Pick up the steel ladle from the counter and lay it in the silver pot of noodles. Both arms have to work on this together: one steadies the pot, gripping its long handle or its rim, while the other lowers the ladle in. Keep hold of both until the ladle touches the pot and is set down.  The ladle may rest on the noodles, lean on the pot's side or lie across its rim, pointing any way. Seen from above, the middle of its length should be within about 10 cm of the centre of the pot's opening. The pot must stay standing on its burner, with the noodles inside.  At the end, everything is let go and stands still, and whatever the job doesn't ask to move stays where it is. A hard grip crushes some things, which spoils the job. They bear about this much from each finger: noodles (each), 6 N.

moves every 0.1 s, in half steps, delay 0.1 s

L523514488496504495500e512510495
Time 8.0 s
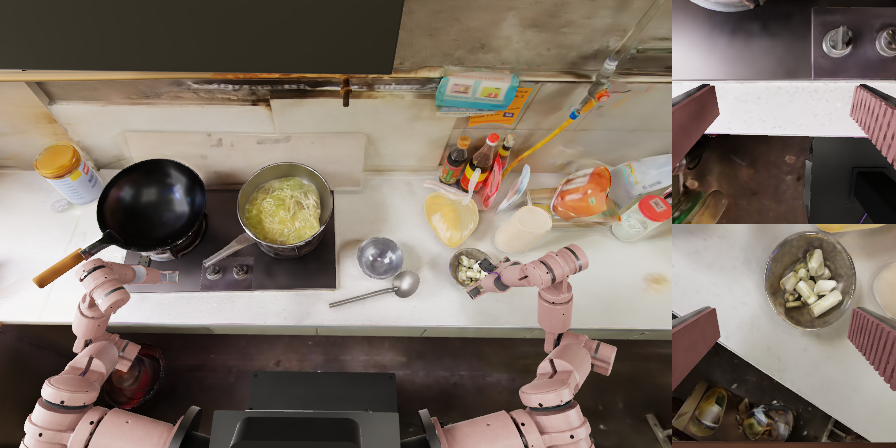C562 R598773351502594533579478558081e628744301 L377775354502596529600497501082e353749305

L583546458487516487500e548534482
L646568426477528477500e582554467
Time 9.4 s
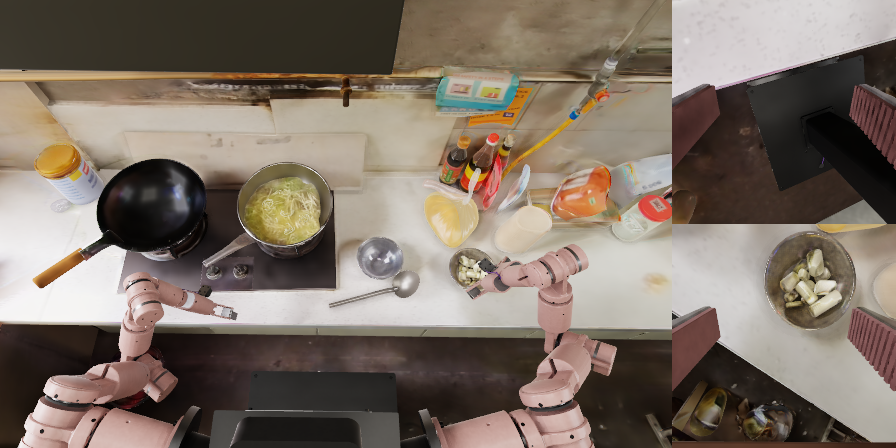C562 R598773351502594533579478558081e628744301 L422790333534594505591469473082e377762296

L589512527505520491500e528494512
L604514532507524488500e532494512
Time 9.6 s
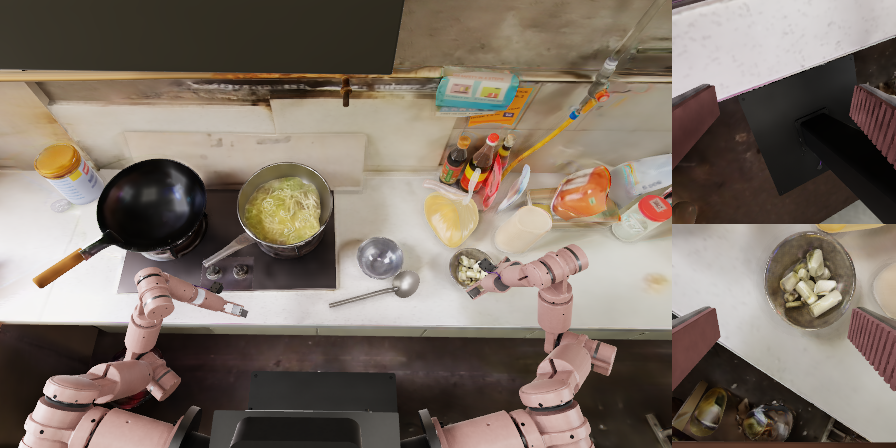C562 R598773351502594533579478558081e628744301 L432791337538593504588466466082e380761297

L616518532510528487500e537492512
L625520532513530487500e540492512
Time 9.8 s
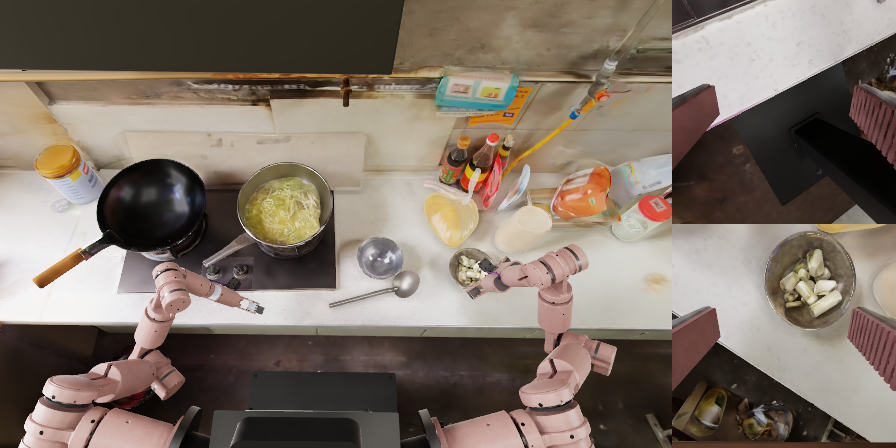C562 R598773351502594533579478558081e628744301 L445793340543590504581463455082e383761298

L629524530516532489500e543488514
L631526531519532491500e546486513
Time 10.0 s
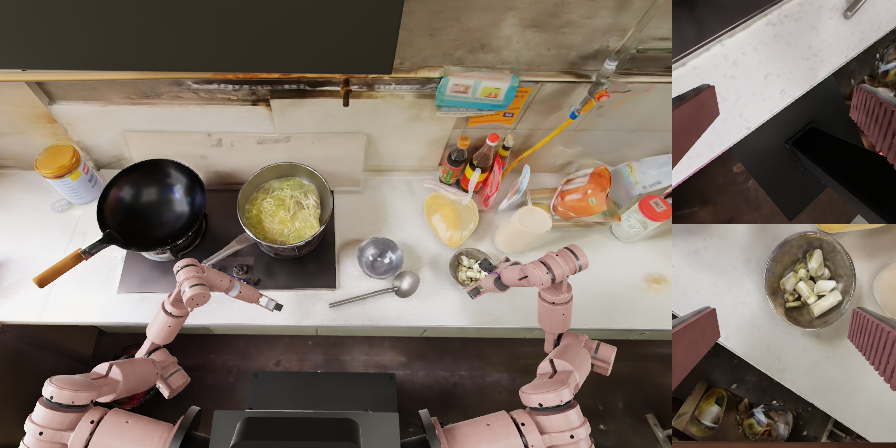C562 R598773351502594533579478558081e628744301 L459795344548588504573463443082e388759300

L629526525522532490500e546484513
L627528522524532491500e544484512
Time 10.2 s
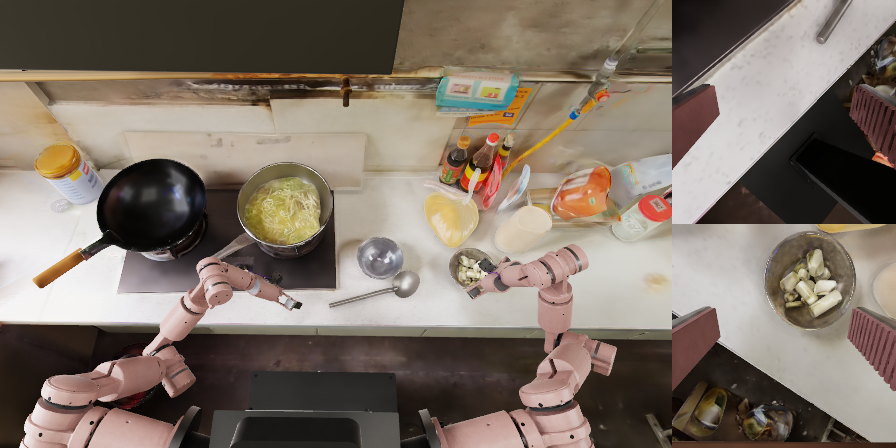C562 R598773351502594533579478558081e628744301 L474798347552585505564465431082e393758301

L618528516525534494500e547482511
L611524512526532495500e545480510
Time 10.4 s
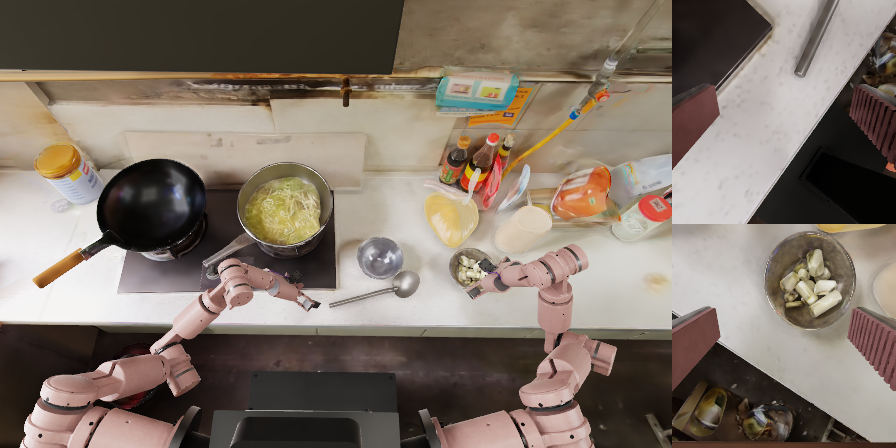C562 R598773351502594533579478558081e628744301 L487801350555583506553471420082e398756302

L603522510528530496500e542482508
L591522507527530497500e538482506
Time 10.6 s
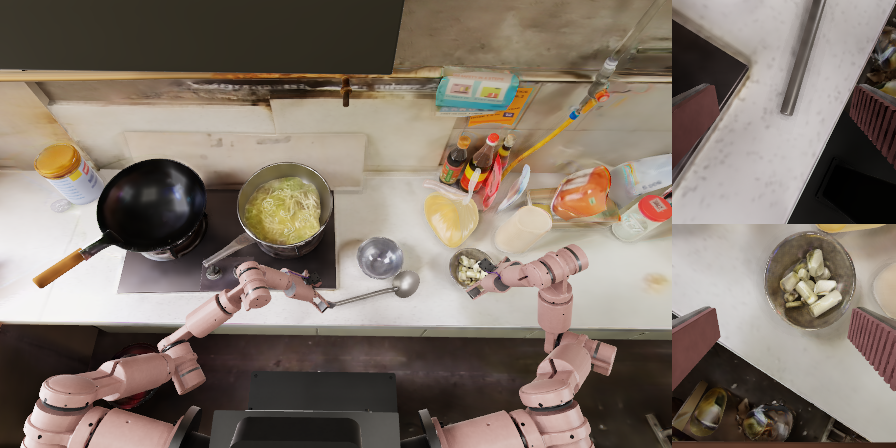C562 R598773351502594533579478558081e628744301 L498804351558581509543479412082e402754303

L580518506527526497500e535482504
L563516503523522497500e527486502
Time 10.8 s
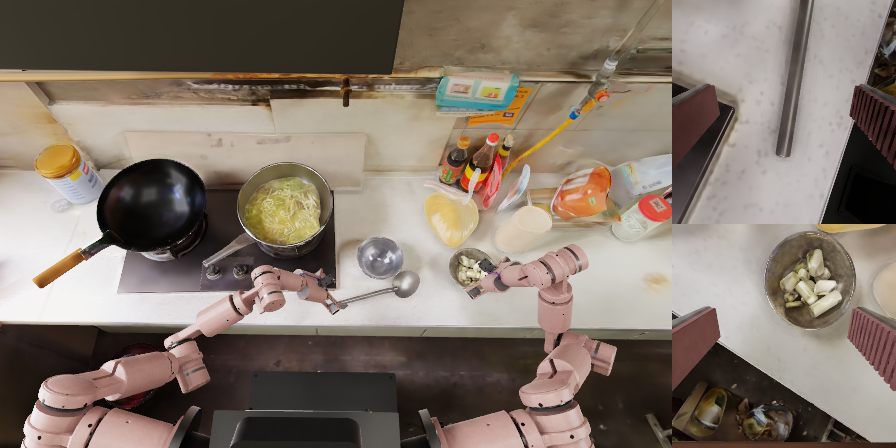C562 R598773351502594533579478558081e628744301 L507806352560579512534489407082e406752304

L549514499519518500500e522488502
L537508501514512499500e518490501
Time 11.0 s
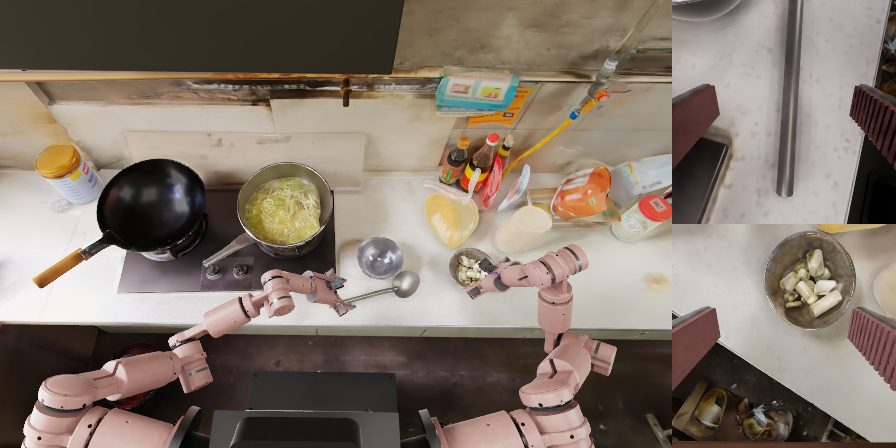C562 R598773351502594533579478558081e628744301 L512808352561578513527496404082e408751304

L520504498507508500500e511494502
L505502499e504498500
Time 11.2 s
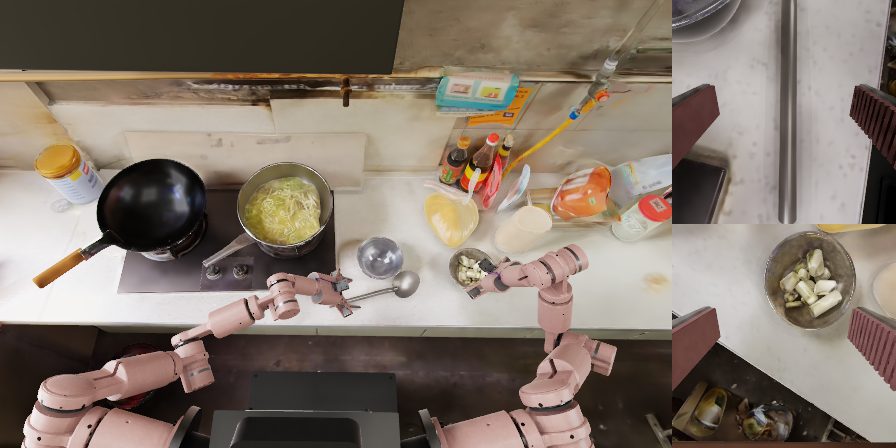C562 R598773351502594533579478558081e628744301 L515808352561578514524499403082e409750304

hold
hold
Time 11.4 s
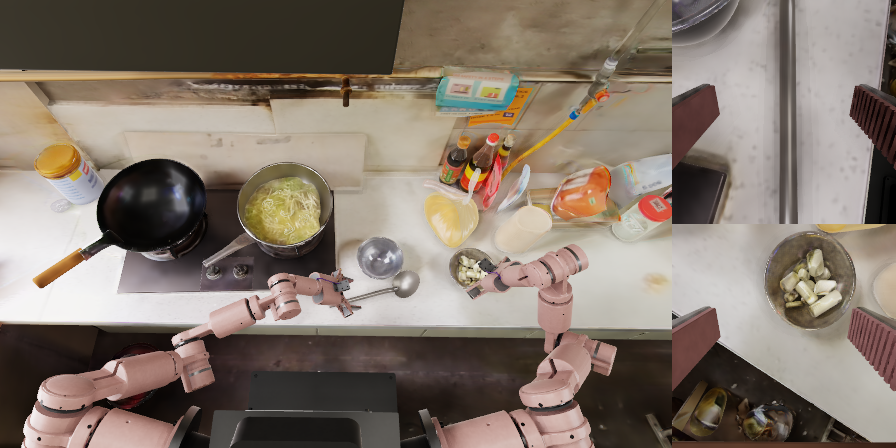C562 R598773351502594533579478558081e628744301 L515808352561578514524499403082e410750304

hold
hold
L507510500500500500460
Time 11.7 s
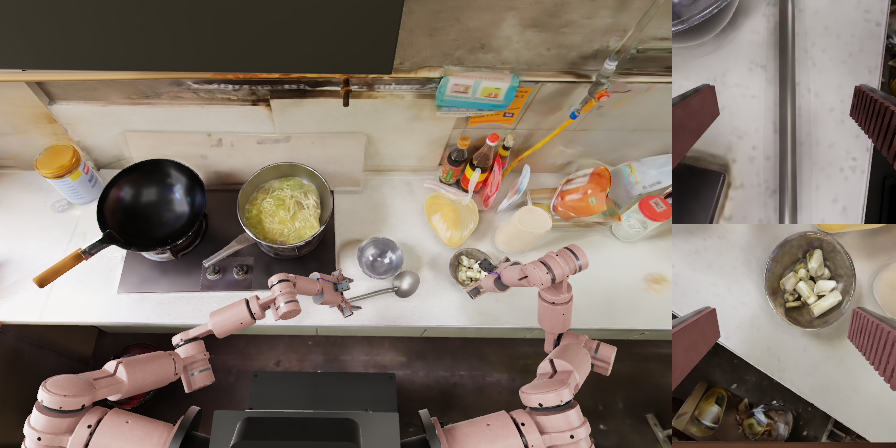C562 R598773351502594533579478558081e628744301 L515808352561578514524499403082e410750304

L512520500500500500460
L512524500500500500471
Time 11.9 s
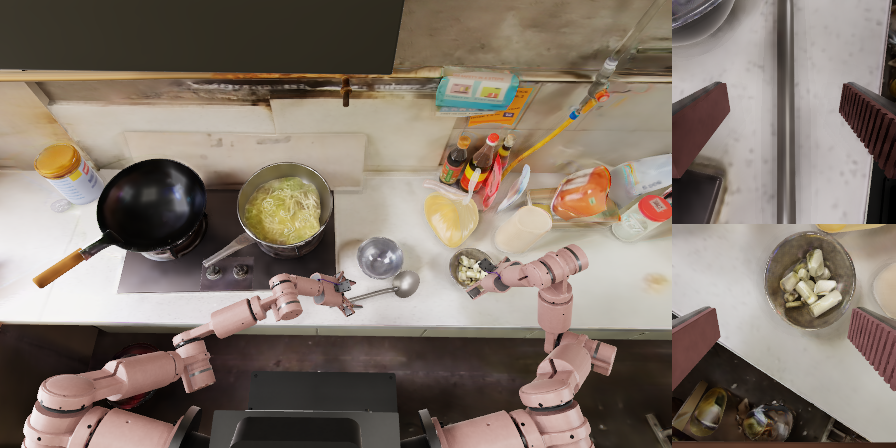C562 R598773351502594533579478558081e628744301 L516810352561578514523499403052e411750304

L512522500500498500491
L509516501500498500491e500490512
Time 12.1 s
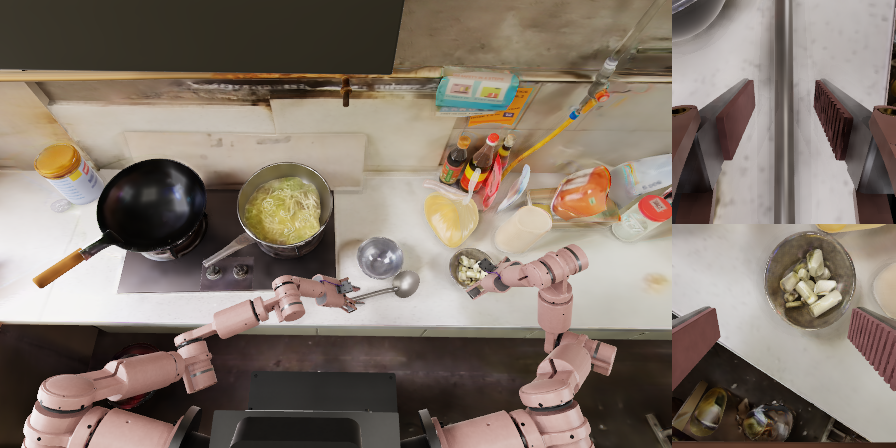C562 R598773351502594533579478558081e628744301 L518813352561578514524499403041e412749304

L509512501500500500491e498488520
L505510503502502501486
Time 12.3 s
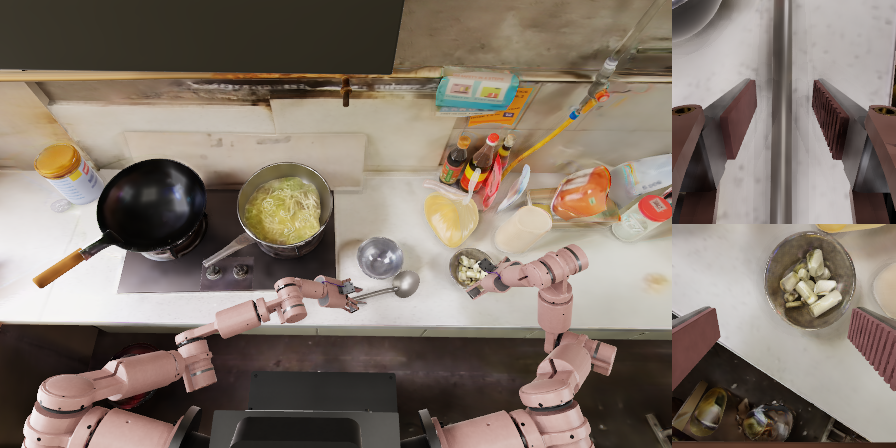C562 R598773351502594533579478558081e628744301 L519814352562577515524499403033e412748305

L503506502500500500491
L502502501500500500471
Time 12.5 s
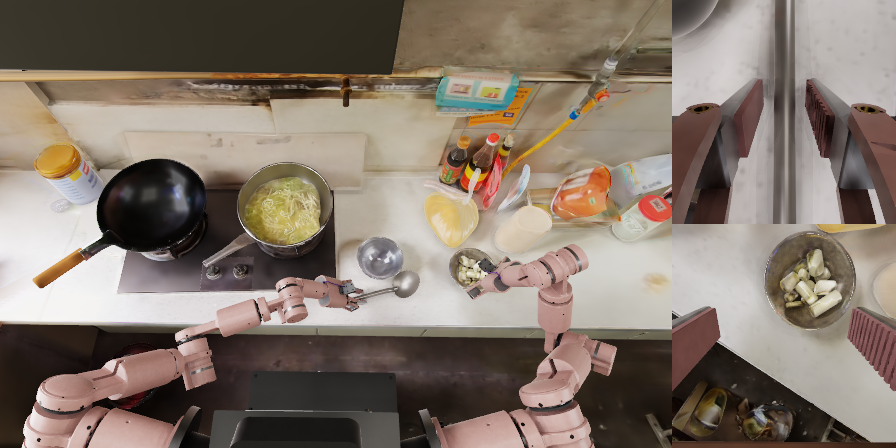C562 R598773351502594533579478558081e628744301 L519815353561578515524499403025e412748306

L500500500500500500475
L500500500500500500488
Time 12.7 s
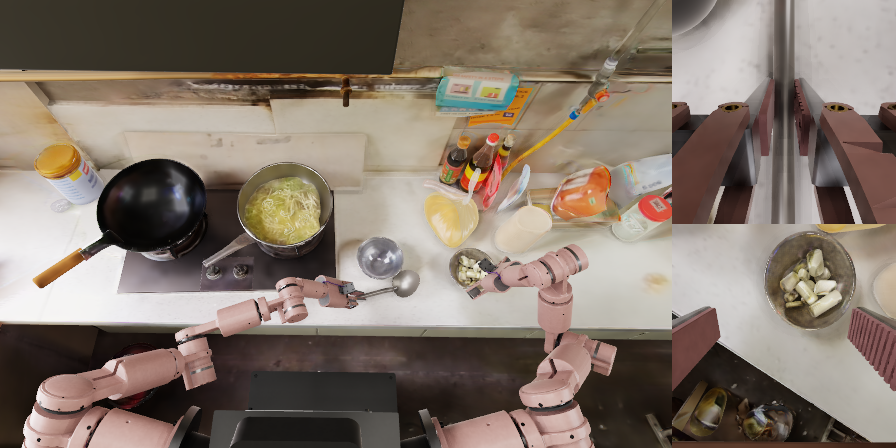C562 R598773351502594533579478558081e628744301 L519815353561578515524500403012e412748306

L500500500500500500488
L500500500500500500488
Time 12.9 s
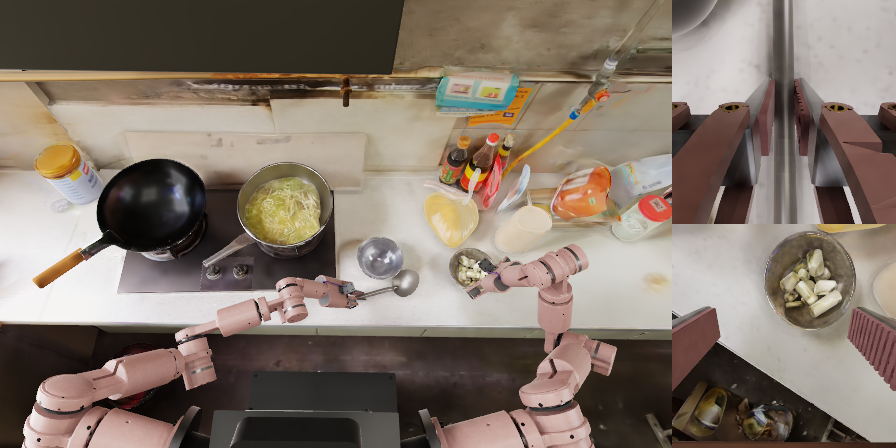C562 R598773351502594533579478558081e628744301 L519815353561578515524500403012e412748306

L505490496
L510478492
L511476490
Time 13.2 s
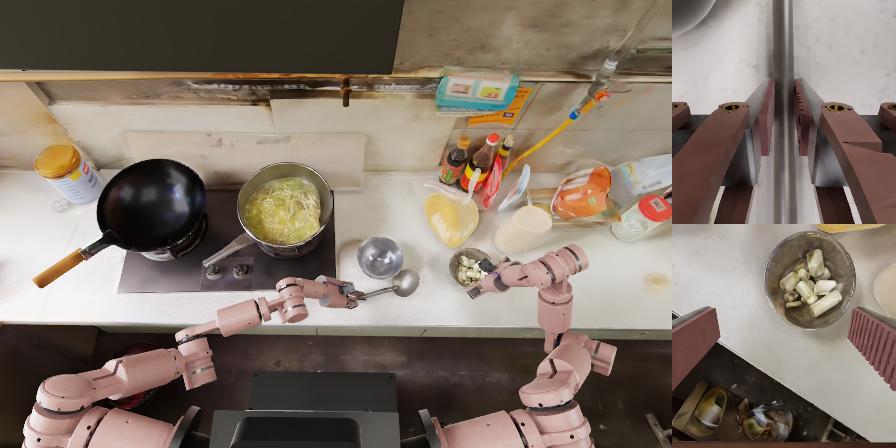C562 R598773351502594533579478558081e628744301 L519814352561578514524499403012e412748306

L511476490e496490514
L509476489e497488517
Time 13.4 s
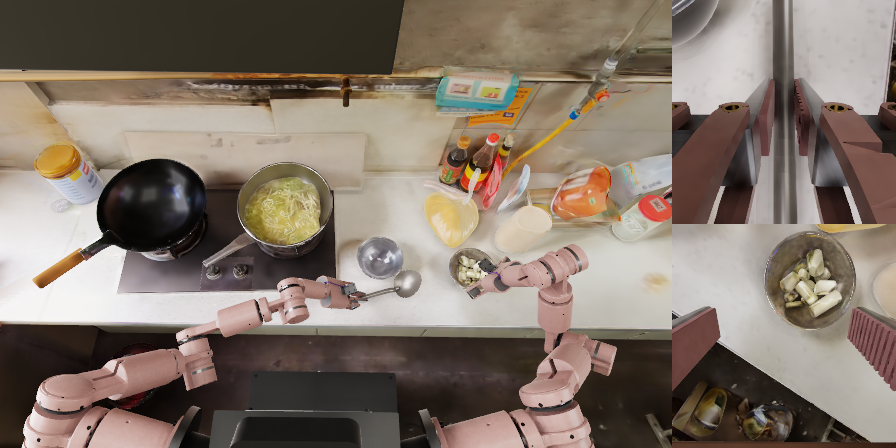C562 R598773351502594533579478558081e628744301 L521811350561578514524499403012e412747307

L507476492
L510476492
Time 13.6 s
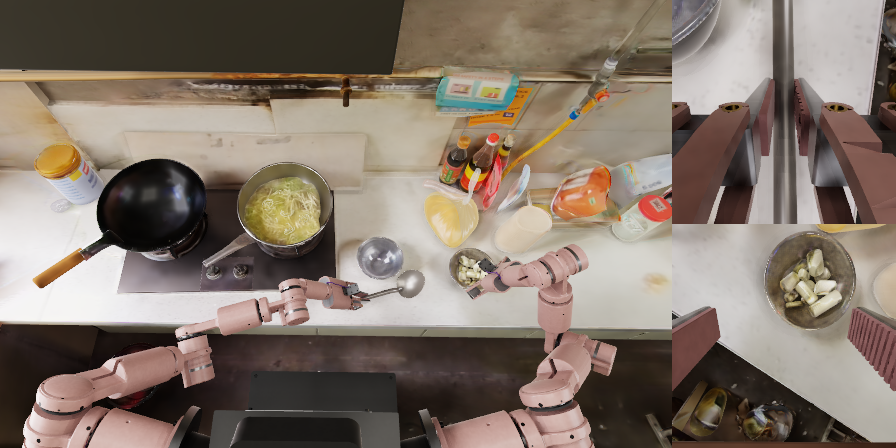C562 R598773351502594533579478558081e628744301 L522808350561578514524499403012e412746308

L511476490
L507484492
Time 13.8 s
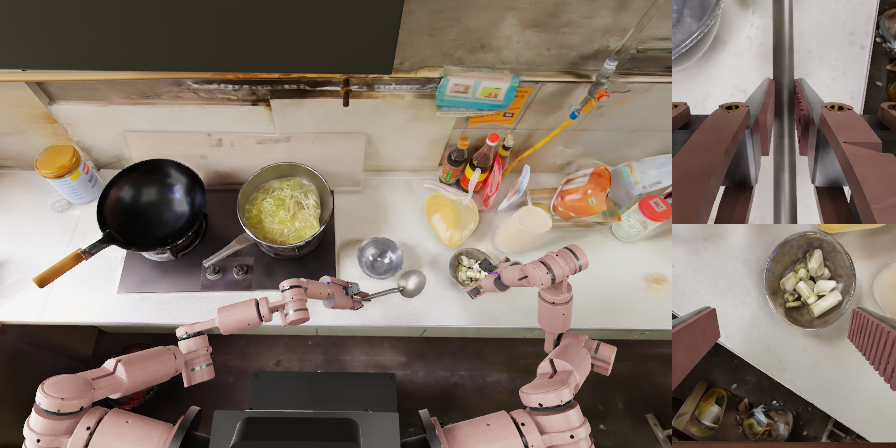C562 R598773351502594533579478558081e628744301 L523806349561578514524499403012e413746308

L503494499
hold
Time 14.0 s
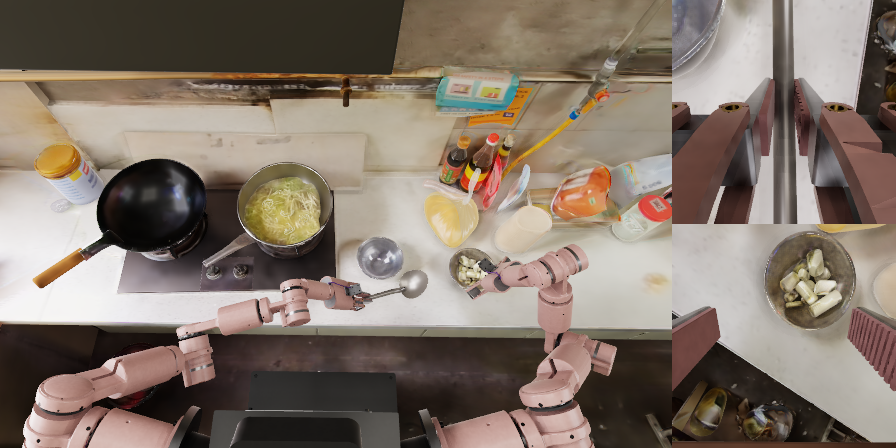C562 R598773351502594533579478558081e628744301 L523805349561578515524499403012e413745308

hold
hold
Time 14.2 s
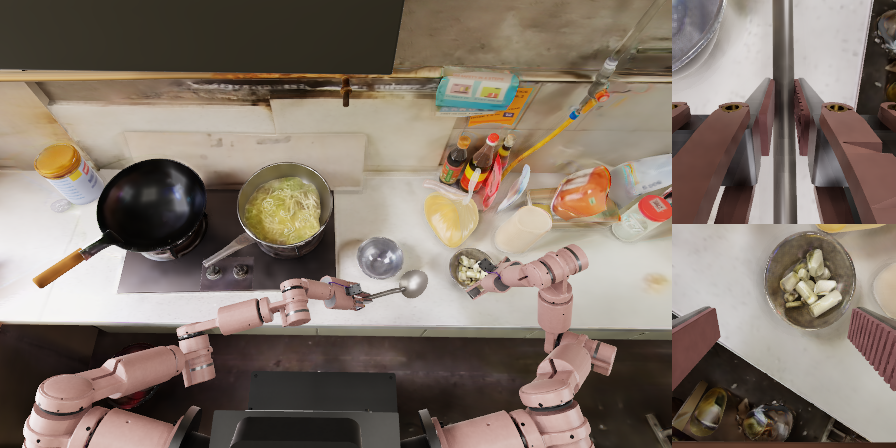C562 R598773351502594533579478558081e628744301 L523805349561578515524499403012e413745308

hold
L497478510507504504490e500490512
L487428534523512512490e496462542
L474376556543520518490e490430568
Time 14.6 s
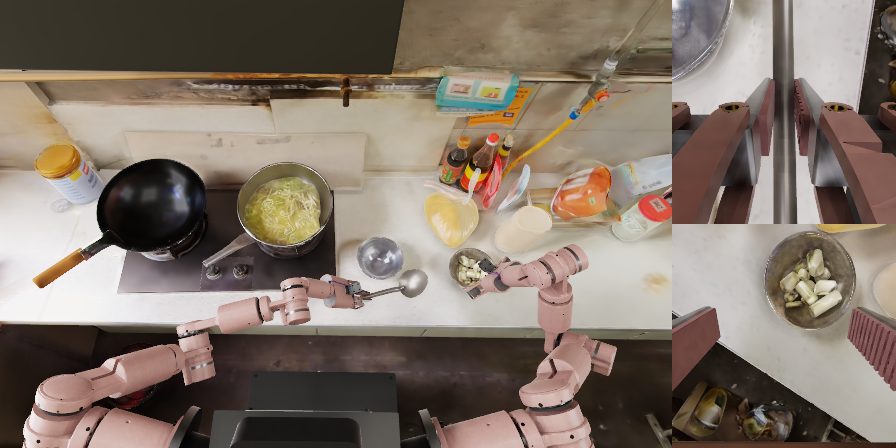C562 R598773351502594533579478558081e628744301 L522798351559579518520508402012e413741312

L460354564552524526490e487410576
L457366553547520526490e490410564
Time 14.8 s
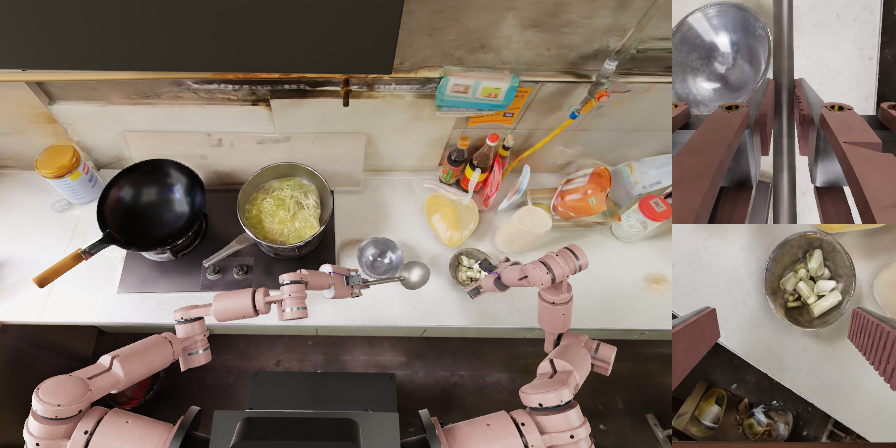C562 R598773351502594533579478558081e628744301 L518782358553580528509528404012e412733319

L468410534532512517490e491438539
L487466513513504505490e495476516
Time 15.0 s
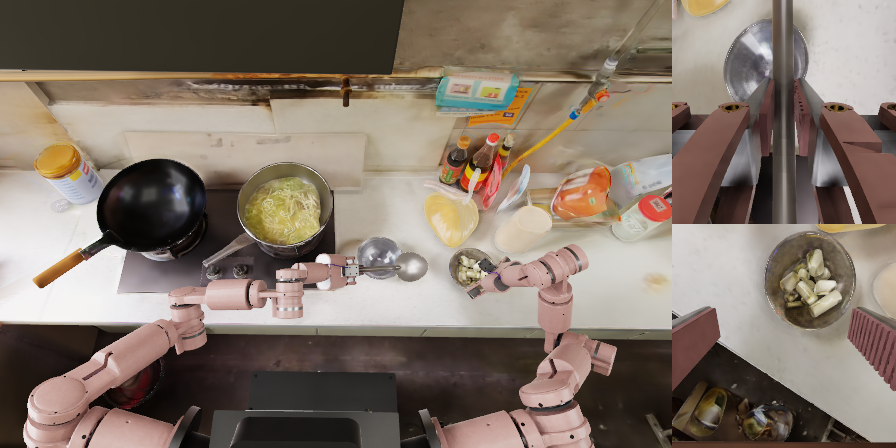C562 R598773351502594533579478558081e628744301 L514771362549579536502541409012e411726324

L498492503
hold
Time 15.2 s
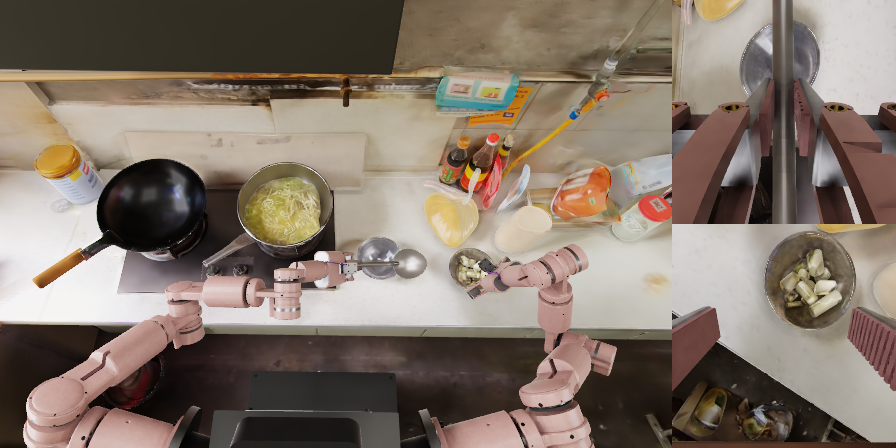C562 R598773351502594533579478558081e628744301 L513771362549579537501542409012e411724325

hold
hold
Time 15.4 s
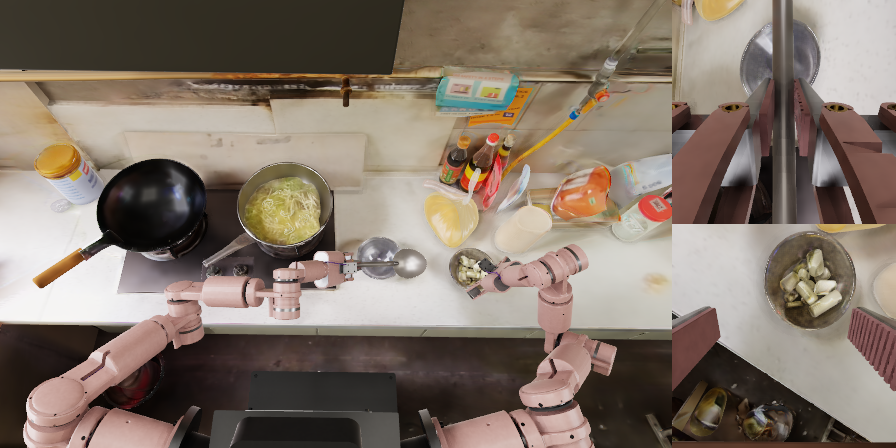C562 R598773351502594533579478558081e628744301 L513771362549579537501542409012e411724325

L490498513496492500490e499498502
L460490548490472497490e490498506
L420478585483448490490e476502509
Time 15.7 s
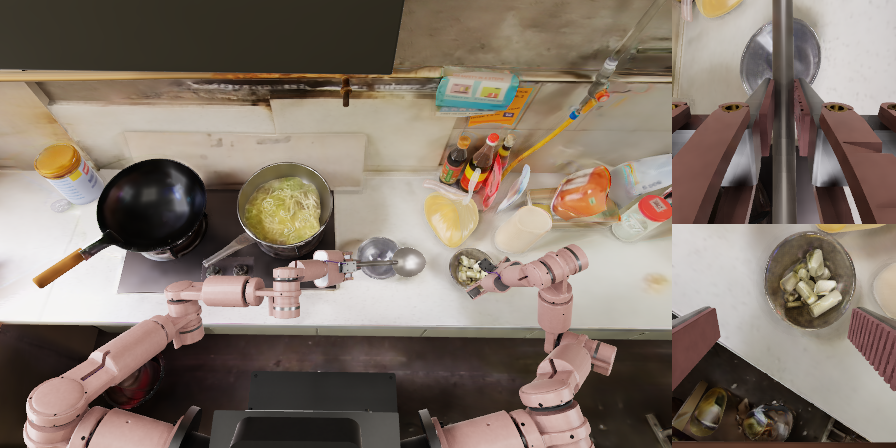C562 R598773351502594533579478558081e628744301 L510770366547580538510538408012e409724326

L382474609477428484490e465504512
L355472616473416482490e462502513
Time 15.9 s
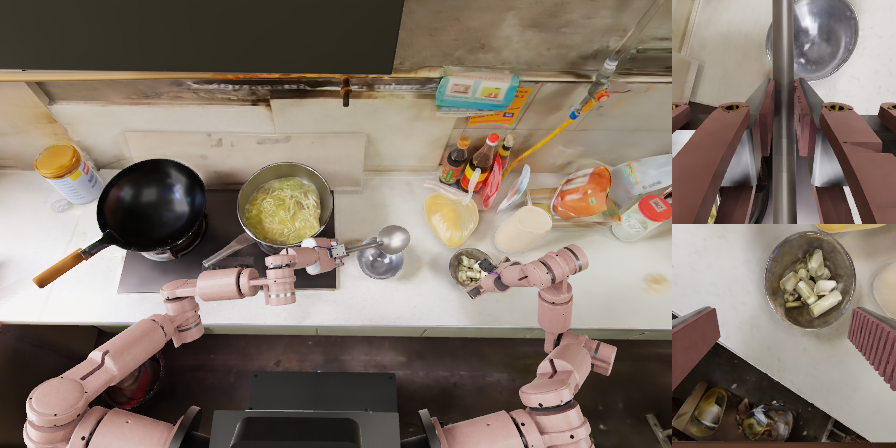C562 R598773351502594533579478558081e628744301 L497768378540581543538528412012e406724327

L340474605473412479490e461500512
L337480587474414480490e462502510
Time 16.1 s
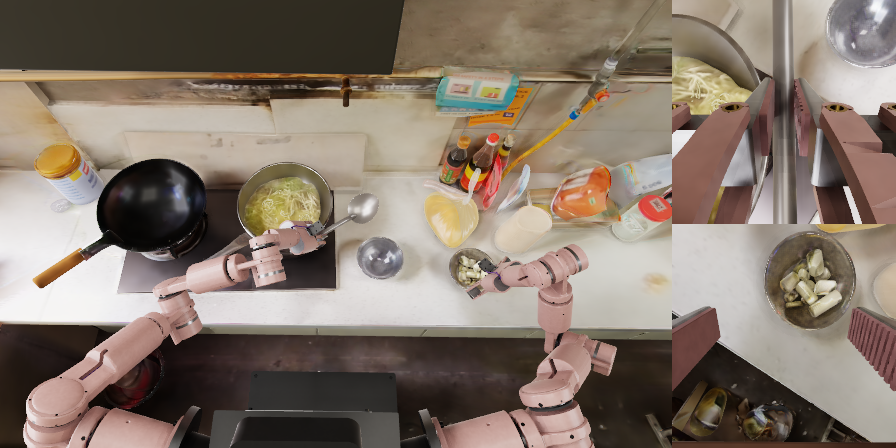C562 R598773351502594533579478558081e628744301 L480765390531583546568515428012e402725328

L350484565478424482490e468500507
L381488544484440484490e472502504
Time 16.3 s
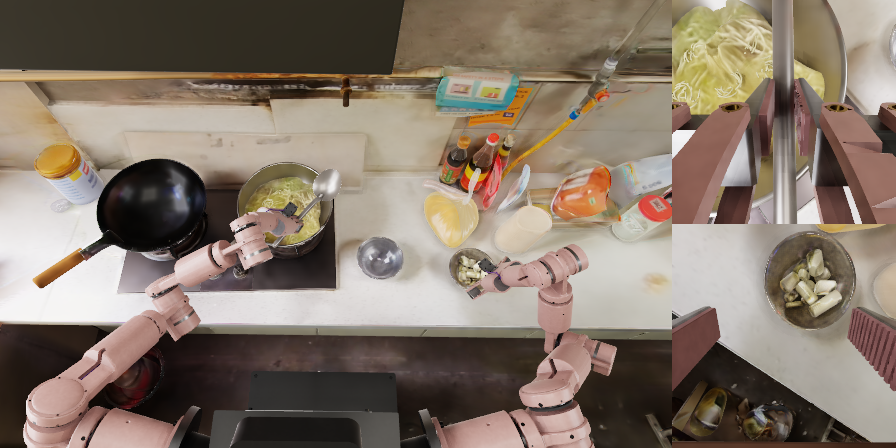C562 R598773351502594533579478558081e628744301 L463763398522586547587504451012e398725329

L431494522492466490490e482500503
L474498508497488498490e495498501
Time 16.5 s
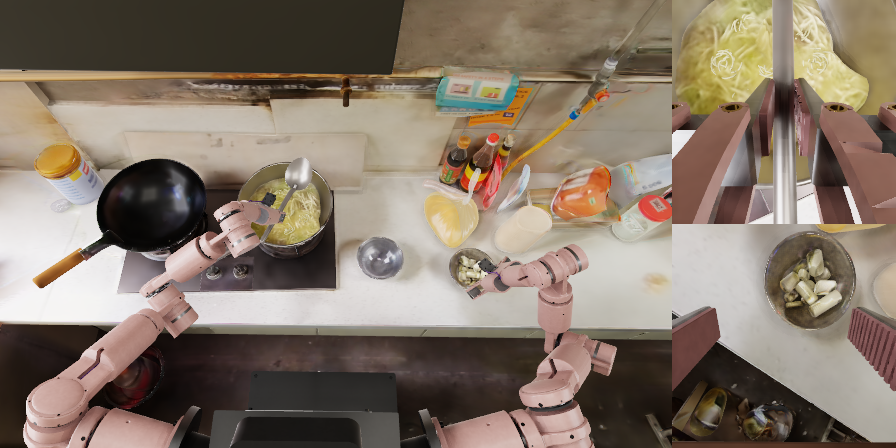C562 R598773351502594533579478558081e628744301 L454762401518587546593499465012e396725329

L496500502
hold
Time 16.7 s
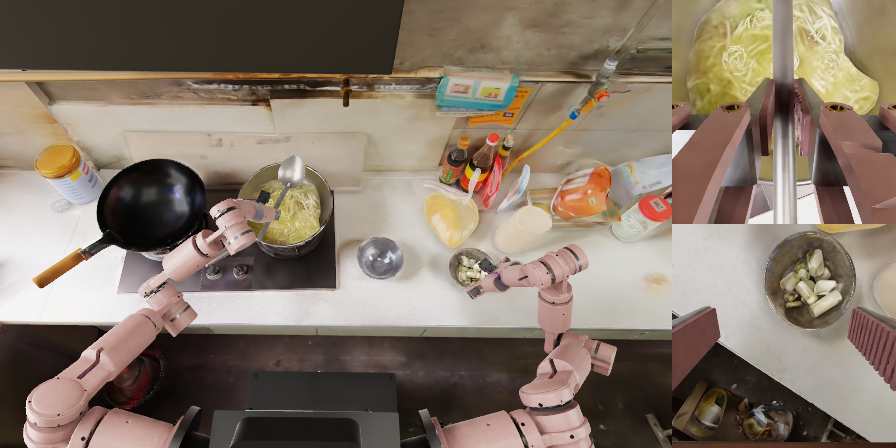C562 R598773351502594533579478558081e628744301 L453762401518587546594499465012e396725329

hold
hold
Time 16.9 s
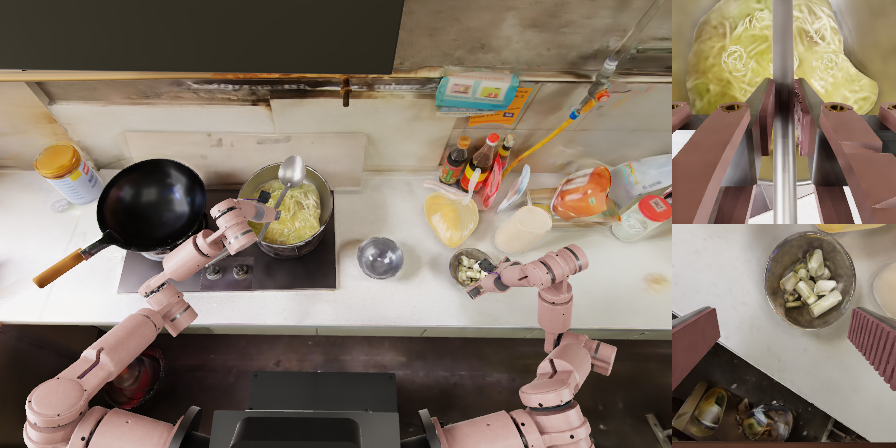C562 R598773351502594533579478558081e628744301 L453762401518587546594499465012e396725329

R492500509501504505500e494502503
R468500534504516516500e476508509
R438498566506530529500e452514518
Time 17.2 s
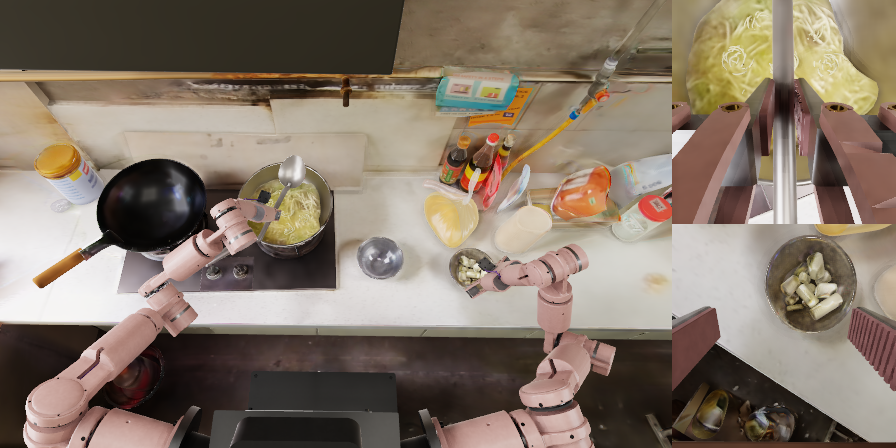C562 R595773355498594534583482553081e625745302 L453762401518587546594499465012e396725329

R413498592506542541500e428516527
R394500612502550548500e409516532
